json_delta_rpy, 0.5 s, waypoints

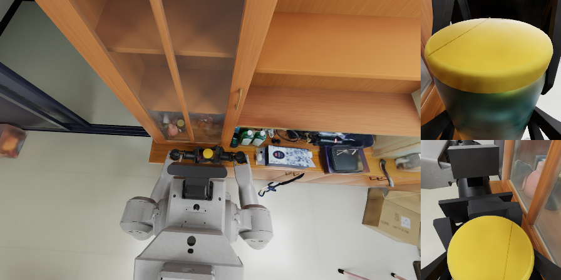R 362 -15 148, 13 94 -32, 99 -14 0, 68. L 362 -3 98, 8 -96 -26, -100 -8 0, 67. Camera 51 -44 1274, 34 2 -94, 6 -100 0

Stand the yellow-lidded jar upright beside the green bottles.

{"right": {"position": {"x": 1.0, "y": -0.2, "z": 0.6}, "rotation": {"roll": 0.0, "pitch": 0.0, "yaw": -0.1}, "grip": 0.30}, "left": {"position": {"x": 0.4, "y": -0.2, "z": 0.7}, "rotation": {"roll": -0.2, "pitch": 0.0, "yaw": 0.1}, "grip": 1.00}}
